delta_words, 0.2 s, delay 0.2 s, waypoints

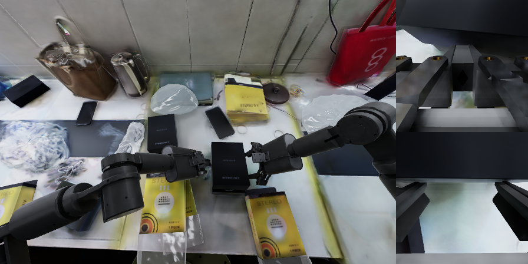R 173 566 168, -32 94 8, 2 -8 100, 69. L 17 557 177, 52 82 25, 24 14 -96, 0. Camera 635, -2 87 49, 100 3 0

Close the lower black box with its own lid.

R left 3 down 10 near 16 tipaway 6 ccw 1 tipleft 3 open 1 L right 2 down 9 near 16 tipleft 2
